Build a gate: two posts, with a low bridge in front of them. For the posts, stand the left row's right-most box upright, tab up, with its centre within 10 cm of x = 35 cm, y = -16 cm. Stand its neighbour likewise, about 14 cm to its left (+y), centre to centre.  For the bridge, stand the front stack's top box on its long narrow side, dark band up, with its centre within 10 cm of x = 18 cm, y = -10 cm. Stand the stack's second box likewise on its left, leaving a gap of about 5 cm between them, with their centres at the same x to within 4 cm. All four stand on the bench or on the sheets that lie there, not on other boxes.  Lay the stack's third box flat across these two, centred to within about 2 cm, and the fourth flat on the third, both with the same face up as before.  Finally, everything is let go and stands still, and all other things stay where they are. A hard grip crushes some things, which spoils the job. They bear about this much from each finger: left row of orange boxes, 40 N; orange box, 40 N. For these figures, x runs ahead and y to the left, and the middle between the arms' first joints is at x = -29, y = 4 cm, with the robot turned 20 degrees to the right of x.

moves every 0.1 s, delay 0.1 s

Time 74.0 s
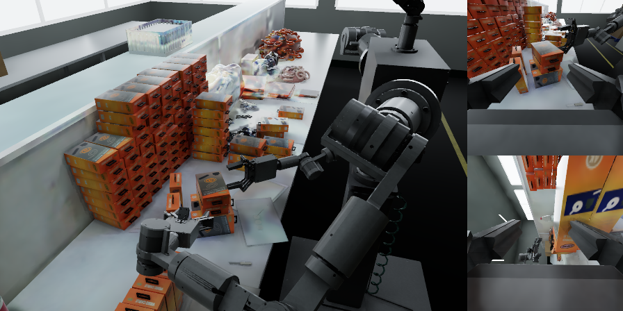C531 R490684511411497455498600498073e638666569 L467677452514537592599501484072e515630330

R525498517502495500500
R513499510
R503502502
hold
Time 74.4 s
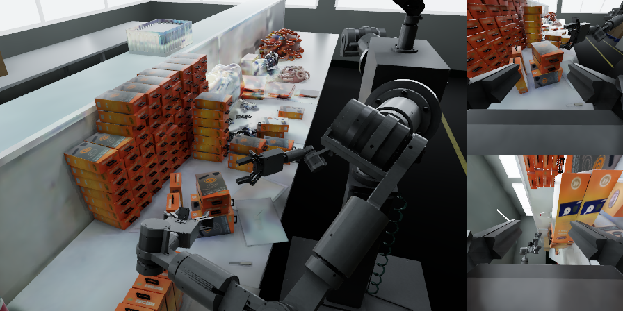C531 R498684517413499450499600500073e644669583 L467677452514537592599501484072e515630330

hold
hold
hold
hold
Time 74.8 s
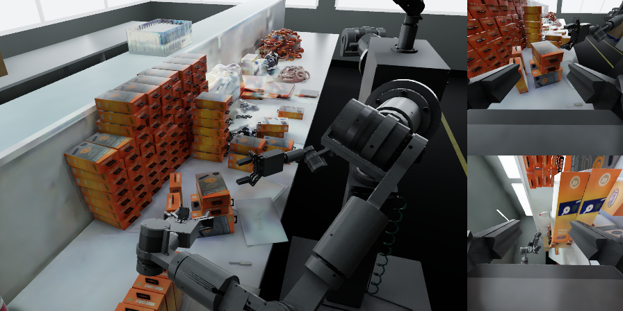C531 R498684517413499450499600500073e644669583 L467677452514537592599501484072e515630330

hold
hold
hold
hold
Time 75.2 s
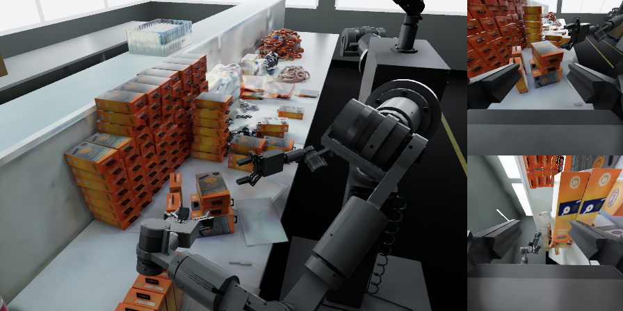C531 R498684517413499450499600500073e644669583 L467677452514537592599501484072e515630330

hold
hold
hold
hold
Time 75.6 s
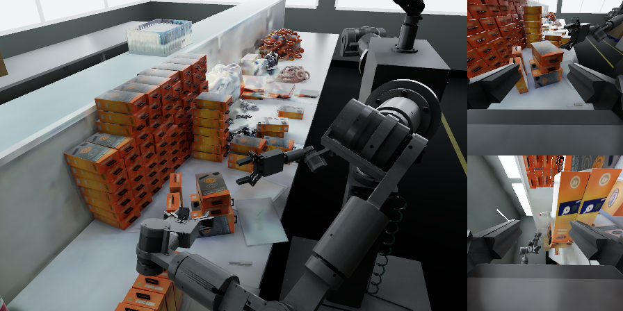C531 R498684517413499450499600500073e644669583 L467677452514537592599501484072e515630330

done
